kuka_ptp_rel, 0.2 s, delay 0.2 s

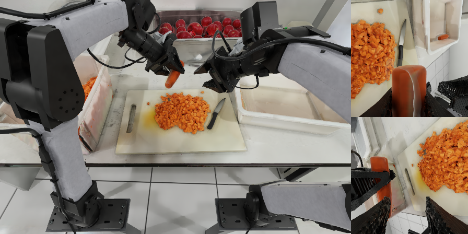R joints 11 74 65 -42 -29 52, 318 -85 230, 46 58 -67, -32 -60 -73, 45. L joints -19 111 104 -64 43 -14, 366 -17 211, -1 -72 -70, -21 -68 70, 28. Camera -82 -2 562, 61 -1 -79, -1 -100 1

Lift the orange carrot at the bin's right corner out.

R: PTP_REL {A1 -3.93, A2 0.88, A3 1.67, A4 -4.37, A5 2.39, A6 -1.25}
R: GRIP(46.1)
L: PTP_REL {A1 2.25, A2 -1.49, A3 1.04, A4 -2.99, A5 -4.77, A6 1.65}
L: GRIP(0.0)
